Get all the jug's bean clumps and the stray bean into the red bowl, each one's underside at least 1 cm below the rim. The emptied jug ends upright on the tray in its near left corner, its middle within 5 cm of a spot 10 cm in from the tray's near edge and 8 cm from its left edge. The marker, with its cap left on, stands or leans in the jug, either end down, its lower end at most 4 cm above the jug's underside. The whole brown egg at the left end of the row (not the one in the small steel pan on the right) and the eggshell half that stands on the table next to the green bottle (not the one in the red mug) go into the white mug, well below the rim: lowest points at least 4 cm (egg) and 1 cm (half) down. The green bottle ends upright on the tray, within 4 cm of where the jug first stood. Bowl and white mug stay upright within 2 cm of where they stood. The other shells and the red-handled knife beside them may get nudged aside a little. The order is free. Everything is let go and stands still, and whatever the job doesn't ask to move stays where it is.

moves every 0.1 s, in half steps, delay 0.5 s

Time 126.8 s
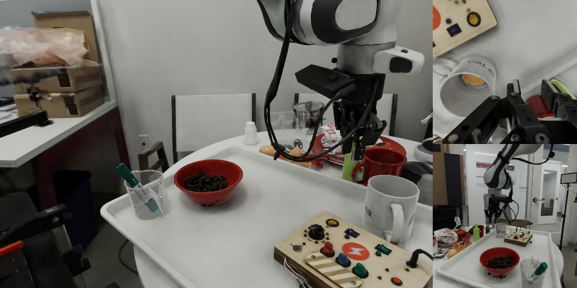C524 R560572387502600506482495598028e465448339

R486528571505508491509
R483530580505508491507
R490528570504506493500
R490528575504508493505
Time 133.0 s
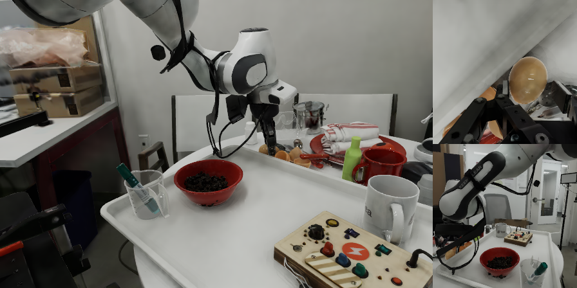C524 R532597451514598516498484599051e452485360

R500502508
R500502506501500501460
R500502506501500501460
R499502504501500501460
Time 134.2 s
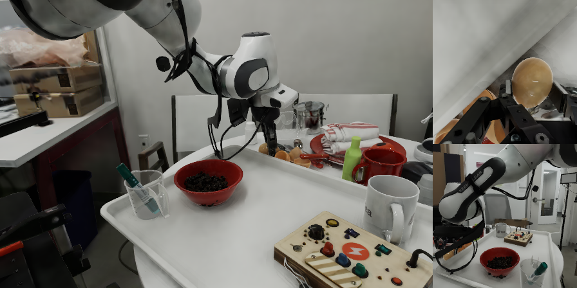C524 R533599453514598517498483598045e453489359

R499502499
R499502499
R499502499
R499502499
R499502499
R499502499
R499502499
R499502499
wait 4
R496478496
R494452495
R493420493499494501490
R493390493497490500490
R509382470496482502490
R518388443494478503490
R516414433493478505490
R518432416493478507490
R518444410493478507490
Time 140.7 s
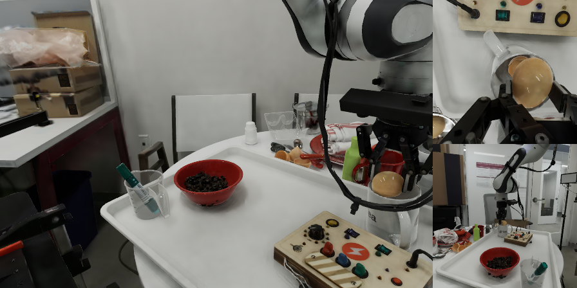C524 R571577364499600498435501576045e475452327

R511488502
R509488502
R504490501
R499492501
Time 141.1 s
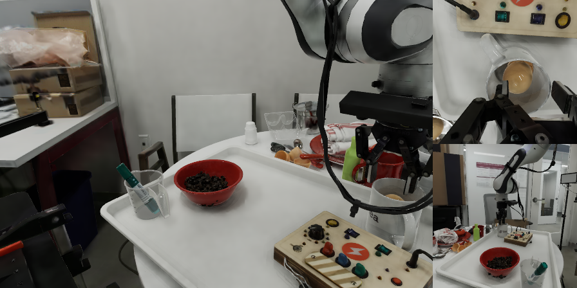C524 R571579364499600499434500575053e476453327

R496494502
R493496502
R493498502
R493498502
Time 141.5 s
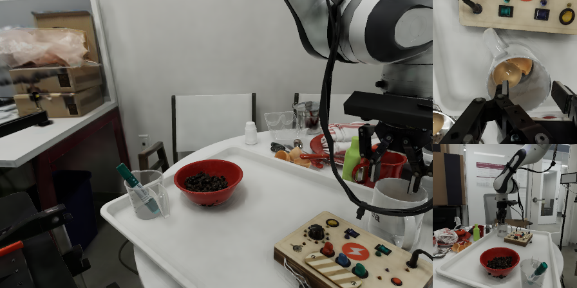C524 R573578364500600500433500575053e476453326

R494498500
R494498500
R494498500
R493498499
R493498499
R496500499
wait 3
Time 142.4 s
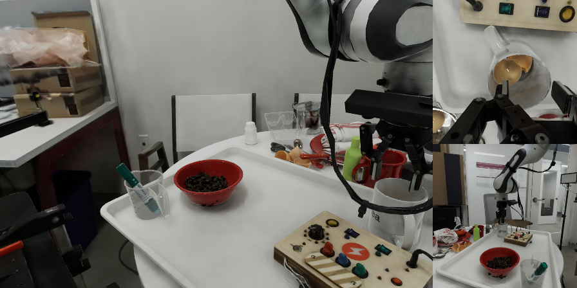C524 R573577364500600501434500575053e476453326

hold
R500482500
R500464500
R498456523501502496500
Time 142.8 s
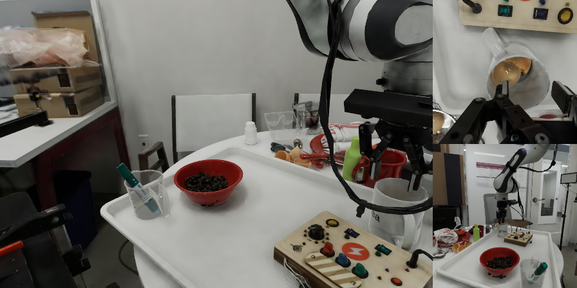C524 R572577364500600501434499575053e475451326

R496454543504504493500
R494462568505506491500
R495470585507508490500
R497476592508510488500
R499482595509512487500
R504482593509512487500
R506482593509512487500
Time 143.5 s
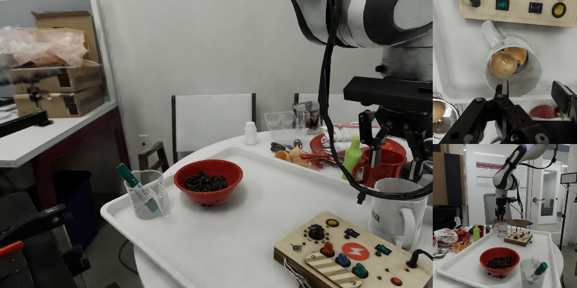C524 R572570369503600503433499574053e474449327

R510486566505510491500
R513486569507510490494
R517486576507510490494
R517488584508512488500
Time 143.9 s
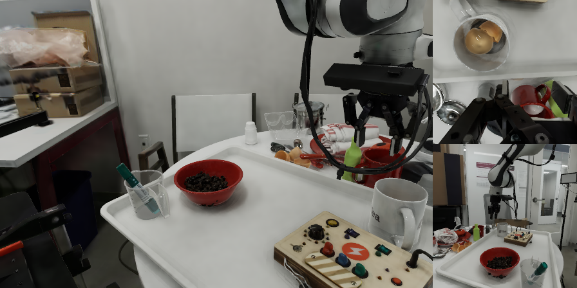C524 R571567384509599508435500576053e471448331

R516494586508510488500
R520502578508510488500
R521510566505510488500
R526526546502508491500
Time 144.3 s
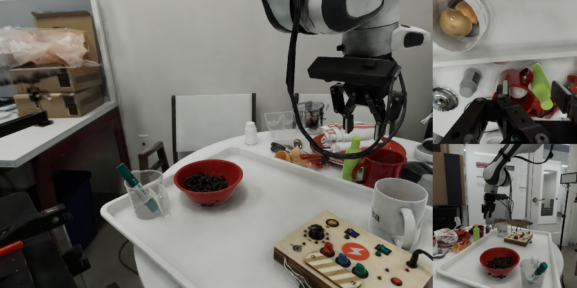C524 R570563396514598512437499578046e469448334

R529536530501508493500
R532540519501508493500
R530540514501506493500
R529534513500506494500
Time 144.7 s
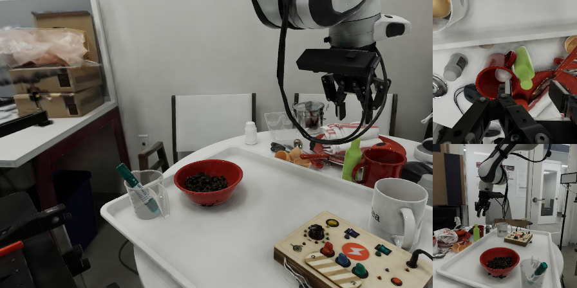C524 R569560405517597515438499579046e467449337

R526526513501506496500
R525518512501506496500
R523514510501506496500
R522512509500506497500
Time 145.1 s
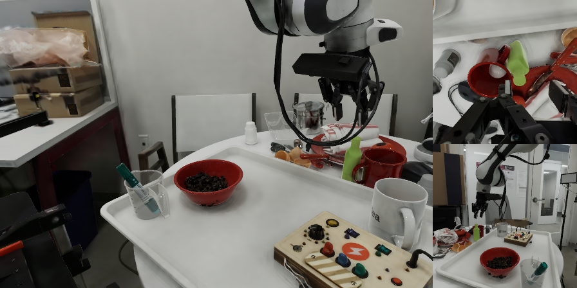C524 R570564408519597516439499579046e468452339

R522520509500506497500
R523526510500506497500
R522528509
R520522508
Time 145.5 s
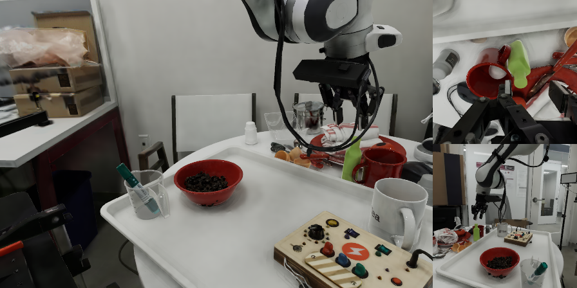C524 R570565408520597516439499579046e468454339

R520512508
R519506506
R519504506
R517504505
